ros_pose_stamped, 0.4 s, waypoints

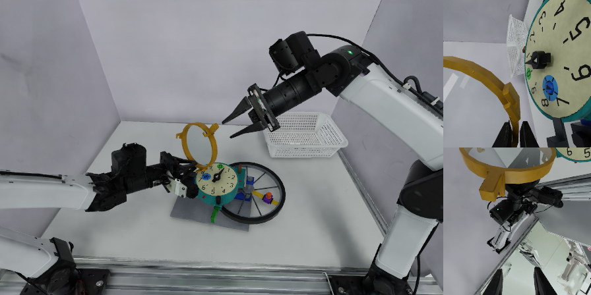R 204 -11 393, -17 84 -52, -57 -51 -64, 31. L 266 96 204, 58 -78 -24, -19 15 -97, 6. Camera -174 11 666, 75 0 -66, 2 -100 2
right_pose: {position: {x: 0.2045, y: -0.0111, z: 0.3931}, orientation: {x: -0.841, y: 0.226, z: 0.221, w: 0.439}}
right_gripper: {position: 0.0313}
left_pose: {position: {x: 0.2656, y: 0.0956, z: 0.2044}, orientation: {x: -0.269, y: 0.739, z: -0.593, w: 0.174}}
left_gripper: {position: 0.0060}

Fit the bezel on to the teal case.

right_gripper: {position: 0.0319}
left_pose: {position: {x: 0.2438, y: 0.0812, z: 0.2413}, orientation: {x: -0.148, y: 0.698, z: -0.659, w: 0.237}}
left_gripper: {position: 0.0000}
